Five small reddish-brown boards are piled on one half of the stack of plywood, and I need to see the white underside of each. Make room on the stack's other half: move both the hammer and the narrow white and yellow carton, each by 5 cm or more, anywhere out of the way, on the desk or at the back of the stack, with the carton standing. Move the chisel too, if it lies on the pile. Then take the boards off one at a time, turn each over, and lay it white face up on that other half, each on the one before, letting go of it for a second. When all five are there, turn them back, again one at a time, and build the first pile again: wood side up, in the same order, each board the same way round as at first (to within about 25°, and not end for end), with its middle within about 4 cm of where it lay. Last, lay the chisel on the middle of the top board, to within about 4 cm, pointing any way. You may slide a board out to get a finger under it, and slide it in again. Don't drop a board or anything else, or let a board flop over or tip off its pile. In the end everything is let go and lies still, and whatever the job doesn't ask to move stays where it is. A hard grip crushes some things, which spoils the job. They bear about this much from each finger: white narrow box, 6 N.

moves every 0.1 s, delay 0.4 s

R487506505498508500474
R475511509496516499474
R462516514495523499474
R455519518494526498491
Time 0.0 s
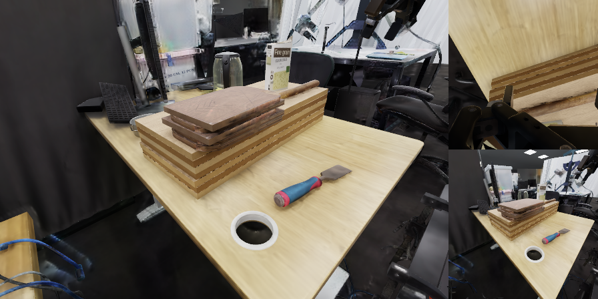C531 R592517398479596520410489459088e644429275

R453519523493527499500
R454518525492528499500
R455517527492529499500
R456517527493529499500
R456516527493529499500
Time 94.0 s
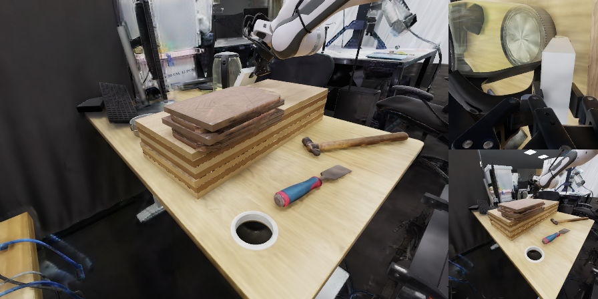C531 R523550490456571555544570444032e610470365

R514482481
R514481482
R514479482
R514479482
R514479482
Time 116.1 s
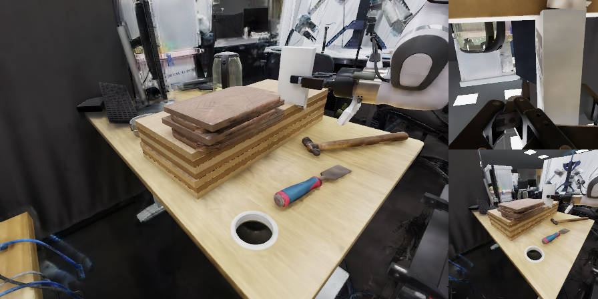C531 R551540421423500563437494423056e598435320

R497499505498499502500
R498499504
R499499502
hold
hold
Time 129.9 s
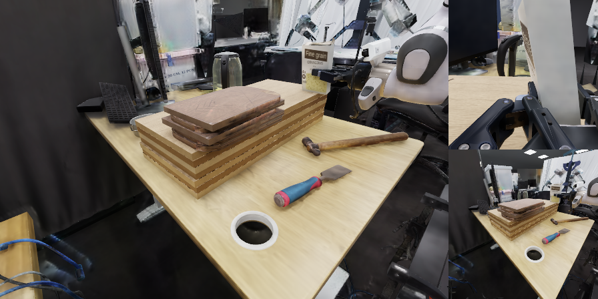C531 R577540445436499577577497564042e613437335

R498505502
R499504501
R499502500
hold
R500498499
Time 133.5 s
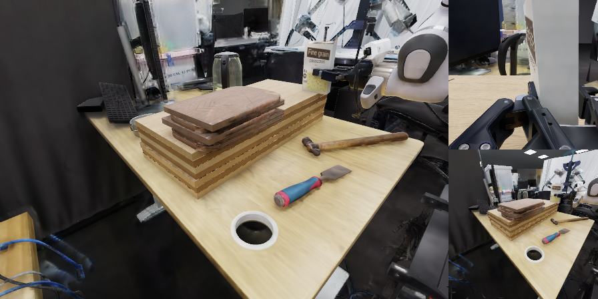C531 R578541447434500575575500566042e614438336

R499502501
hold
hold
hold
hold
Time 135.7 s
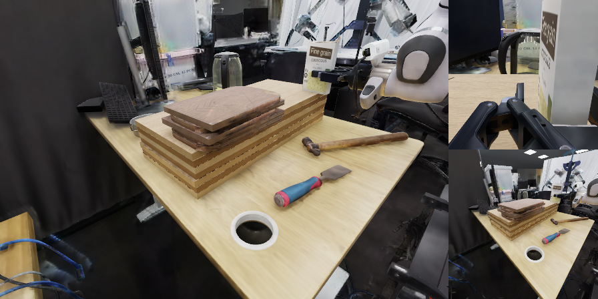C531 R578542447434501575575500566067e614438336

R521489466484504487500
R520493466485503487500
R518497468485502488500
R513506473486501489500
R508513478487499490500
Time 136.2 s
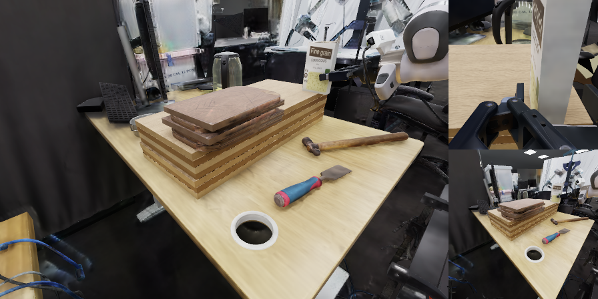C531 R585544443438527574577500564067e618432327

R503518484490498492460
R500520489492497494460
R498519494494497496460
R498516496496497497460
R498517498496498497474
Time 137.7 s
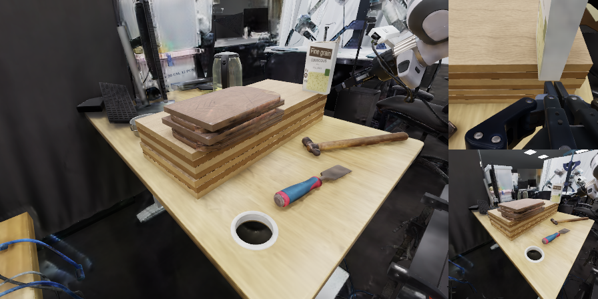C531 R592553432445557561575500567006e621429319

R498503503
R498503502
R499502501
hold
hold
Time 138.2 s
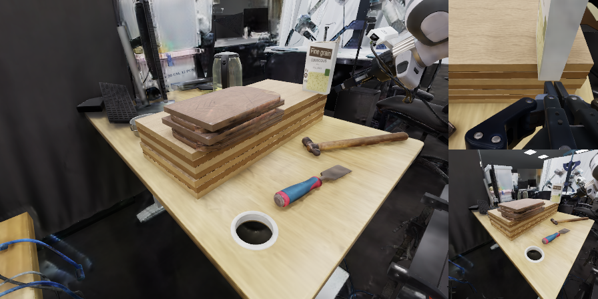C531 R592554433445558561574500567006e620430320

hold
hold
hold
hold
hold
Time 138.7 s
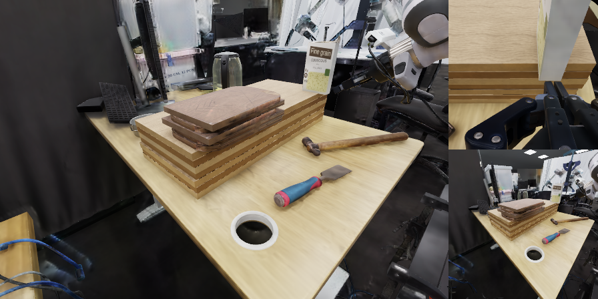C531 R592555433445558560574500567006e619430321

R498497502
R496495504
R494495506
R493495507
R493498507
R493500508
R493502508
R493504509
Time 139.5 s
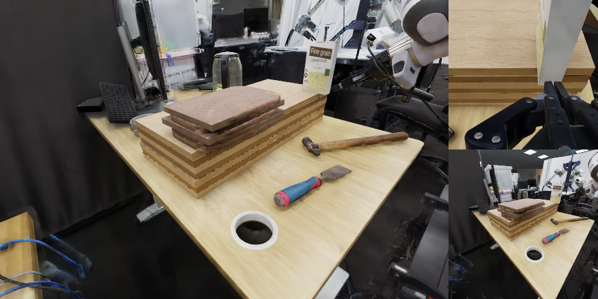C531 R591554435445557560574500567006e619430322

R492506511
R491506512
R488506514
R487507515
R485507516
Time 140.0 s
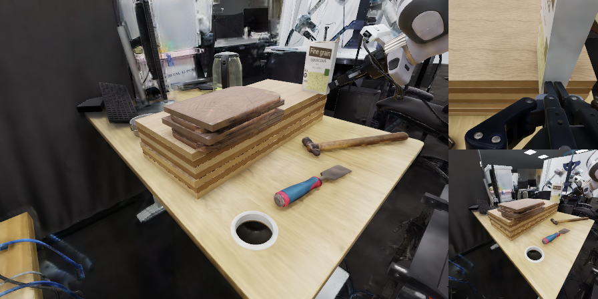C531 R588552437444556560573501568006e619430322

R485507517
R485507516
R486507515
R488507513
R491507510
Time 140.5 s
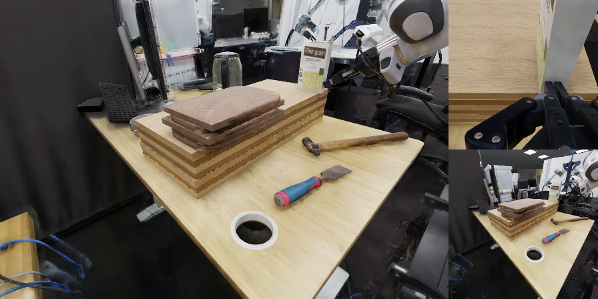C531 R585552440443556560573501568006e617432324

R492507509
R492506509
R491506510
R491506510
R492506508
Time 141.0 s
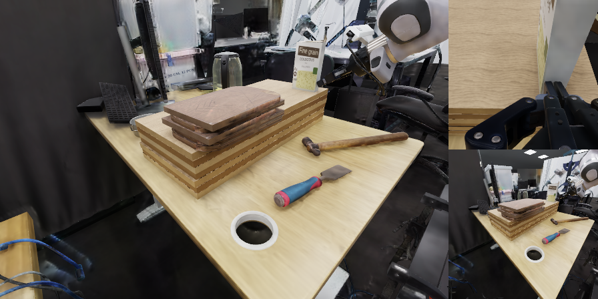C531 R581552445443557560573501569006e614433327

R494506506
R496506505
R496505504
R497505503
R497504503
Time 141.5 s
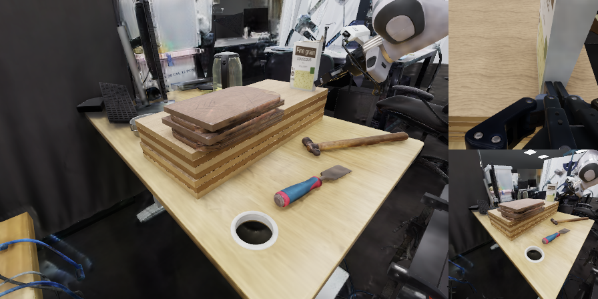C531 R580552447443557560573501569006e613434329

R499503502
R501501501
R502500501
R503498500
R503498500
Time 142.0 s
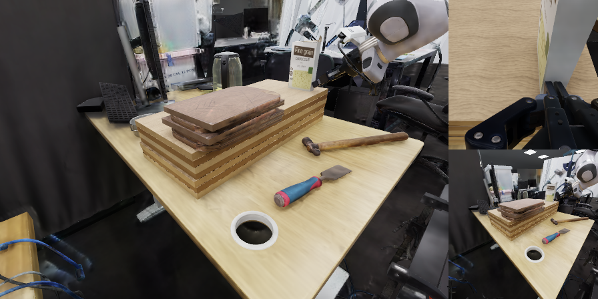C531 R578554448445558560574501568006e611435330

R502497500
R502497500
R501498499
R500498499
R500498499
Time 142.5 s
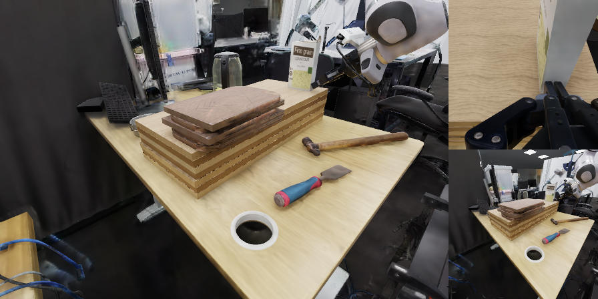C531 R578554448445558560574501567006e611435330

R500498498
R497499502
R494499505
R490500509
R487501512
R484502516
R482504519
R480505521
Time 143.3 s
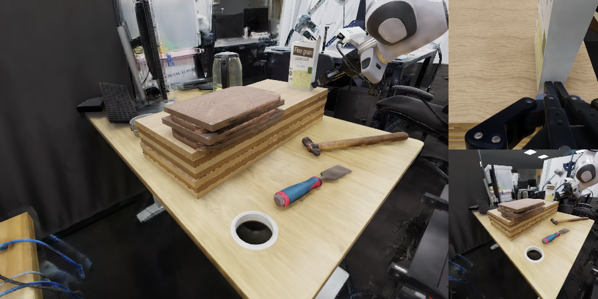C531 R578554448445558560574500567006e611435330

R479507522
R479507522
R479508522
R480508522
R480508522
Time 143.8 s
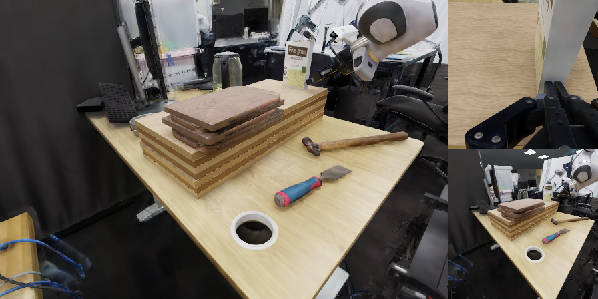C531 R574552453444557561573499568006e608437332

R480508522
R480508522
R480508522
R480509522
R480509522
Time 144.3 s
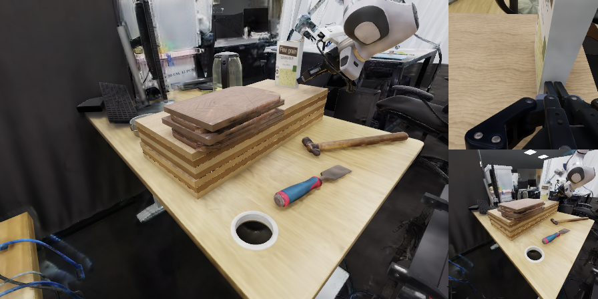C531 R567552460444556561573499568006e604441336

R480509522
R481509522
R482509521498500498494
R486509516498500498514
R488509514497500498500
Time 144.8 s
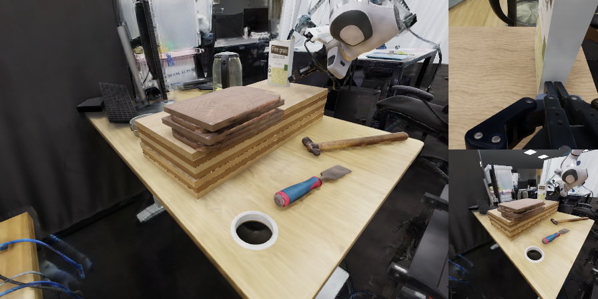C531 R561552467444556562574500567006e600445340

R490509512497500498505
R491507511497500498492
R493506509498500498486
R493506509
R493506509
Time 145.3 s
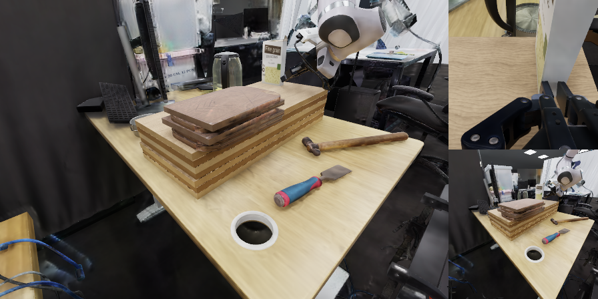C531 R556553473444556562574500567017e597449343

R492506510
R492507509497500499494
R494507507497500499514
R496507505497500498500
R498507503497500498505
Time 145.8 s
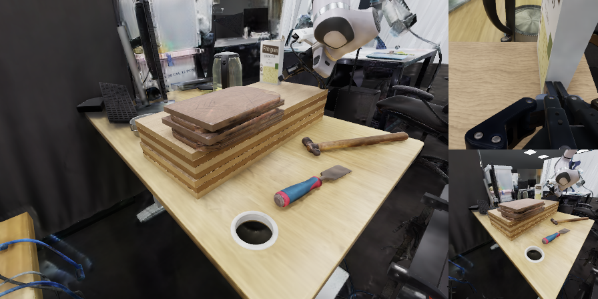C531 R554553475444556562574499567006e596451345

R498506503498500498492
R499506502498500499486
R498505502
R499504502
R499504502
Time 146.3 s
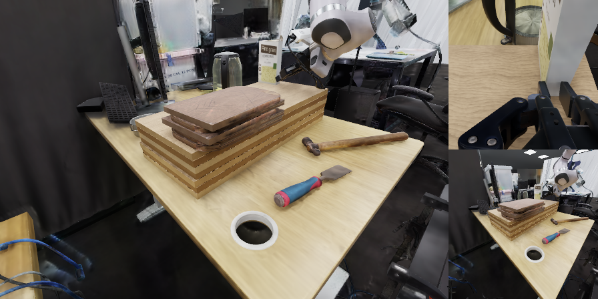C531 R552553476444556561574500567014e595452346

R500503501
R500502501
hold
hold
hold
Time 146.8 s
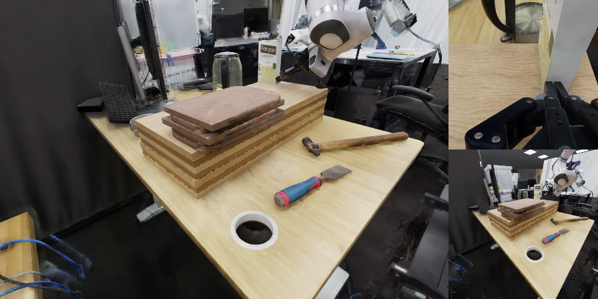C531 R552554477445558561574500567006e595453346

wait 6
R507495493
R512492487
R519483479
R524475471
R522466463501497499494
R518461458502494498514
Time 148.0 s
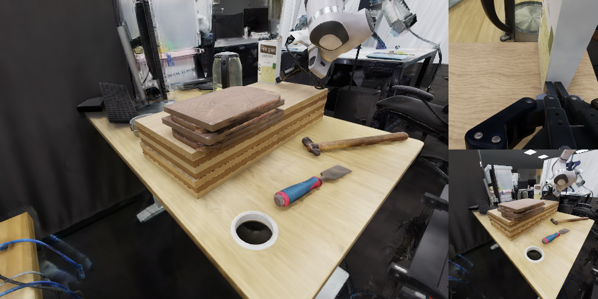C531 R552555477445558560574500567006e595453346

R505461456505488496540
R494464456507484494540
R482469456508479492540
R475473457509477491527
R471476458510476490514
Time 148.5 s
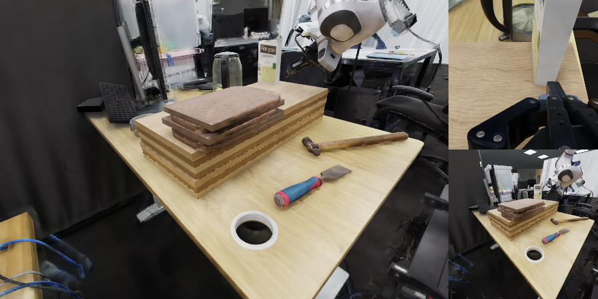C531 R558548473445558560573498568008e599447342

R472477458511475490500
R473477458511475490500
R475477457511475491500
R477476456511475491500
R479477455512475491500
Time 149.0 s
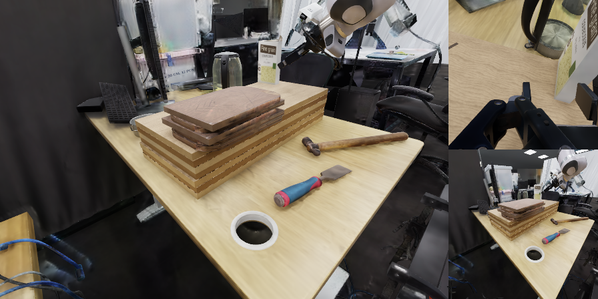C531 R550537464438558552553483583055e603440334

R480477454512476492500
R481478453512476492500
R483480452512475492500
R484480452512475492500
R486481452512475492500
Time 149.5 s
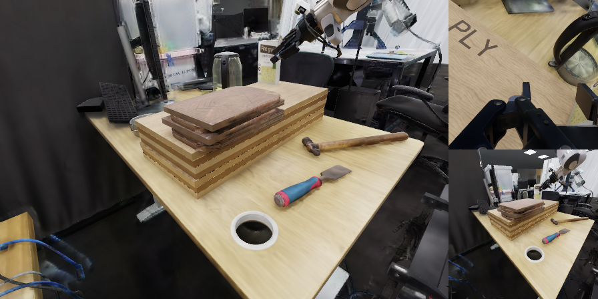C531 R539529455432561540523466591055e605436329

R487482452512476492500
R488483451512476492500
R489484450512475492500
R491485450512475491500
R493485450512475492500
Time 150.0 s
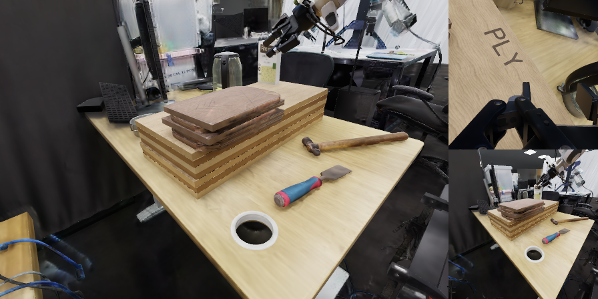C531 R532522444429564529491451587055e608433323

R495486450512476492500
R497487450512475492500
R499488450512475492500
R500488451512475492500
R501489452512476492500
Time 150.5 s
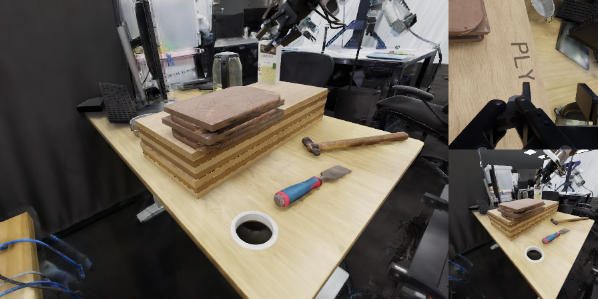C531 R526517432431570519461442571055e611430318

R502490452512476492500
R504491452512475492500
R506492453512475492500
R508493454512475491500
R509493455512475491500
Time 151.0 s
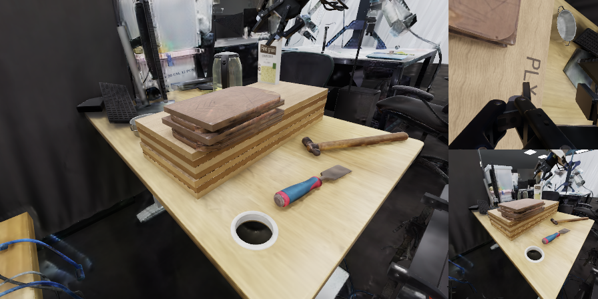C531 R524512421436576511435439547055e615428312

R510493455511475491500
R511494456511476491500
R513494458511476490500
R515495459512476490500
R516495460511476490500
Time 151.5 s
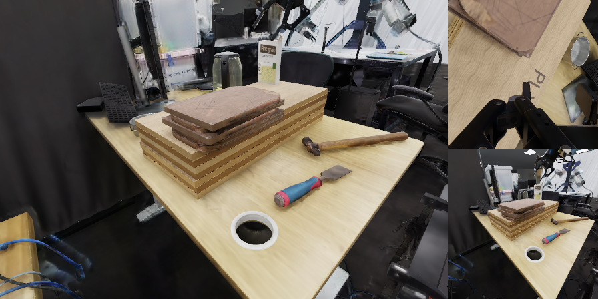C531 R524509410445583507418445516055e619426307

R517495460511476490500
R519495462511476489500
R520495463511476489500
R521496465511476489500
R522496467511476488500
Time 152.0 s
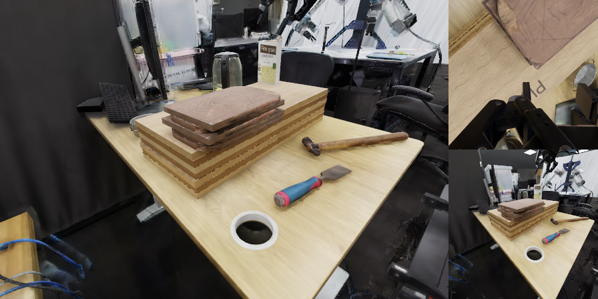C531 R527507401456590508411458484055e624425301

R522496469510477488500
R521497472509480489500
R520498475507483491500
R516500478504488494500
R516501480503489495500
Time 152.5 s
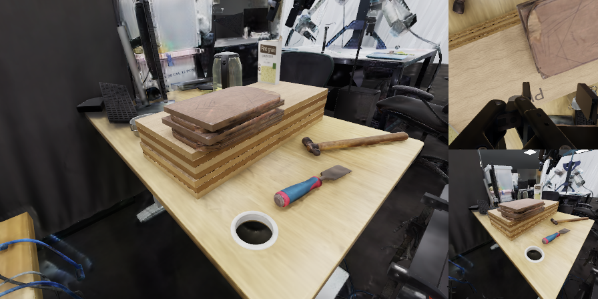C531 R532504395469594513414478455055e628425296

R516501481503489495500
R517501481504488494500
R517500480504488493500
R516501480504489494500
R514502482502492496500
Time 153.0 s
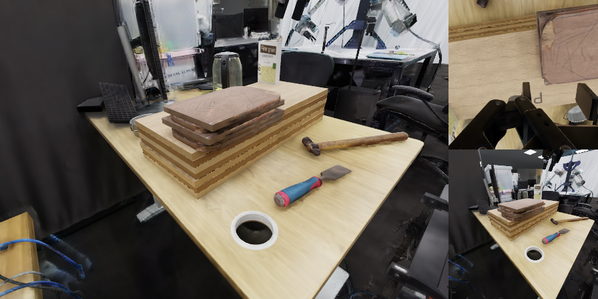C531 R536502392477596518420491441055e631425292

R513503484500494498500
R512504485499495499500
R511504486499496499500
R511504486499496499500
R511504486499497499500
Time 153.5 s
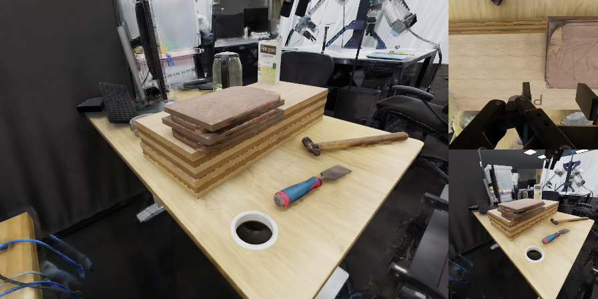C531 R538501390481596521425500434055e633425290

R509503488
R507501491
R503500494
R500500498
hold
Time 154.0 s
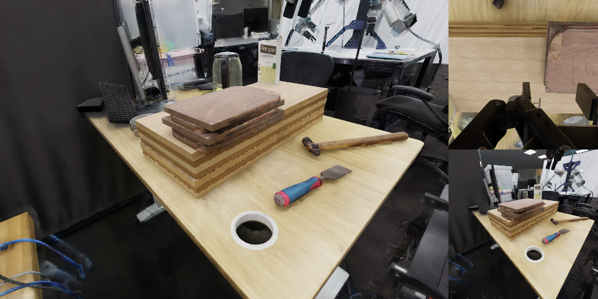C531 R539501388482596521427501432055e634425289

R497501502
R497501502
R497501502
R497501502
R497501502
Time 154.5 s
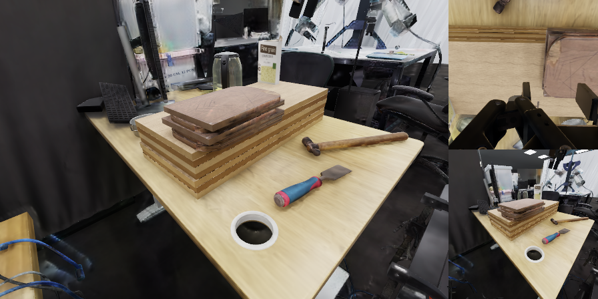C531 R541501386481596520428501431055e637426287

R497501502
R497501502
R497501502
R497500502
R497499502
R497498502
R497498502
R498498501
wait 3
